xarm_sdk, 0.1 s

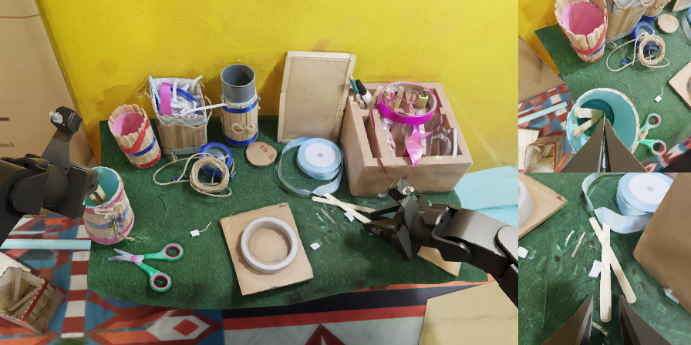R 523 -193 13, 50 57 -66, 75 -66 1, 25. L 557 279 136, 48 -36 -81, -45 -89 13, 0. Camera 184 93 738, 53 -10 -84, -10 -99 6
right.set_servo_cartesian([523.3, -192.8, 12.9, 179.4, -49.1, 49.3])
right.set_gripper_position(212)
left.set_servo_cartesian([557.0, 278.6, 136.5, 171.0, -35.4, -21.5])
left.set_gripper_position(3)

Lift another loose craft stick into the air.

right.set_servo_cartesian([521.4, -192.5, 9.7, 179.8, -48.6, 48.8])
right.set_gripper_position(211)
left.set_servo_cartesian([557.5, 282.9, 129.5, 170.0, -34.9, -20.1])
left.set_gripper_position(0)
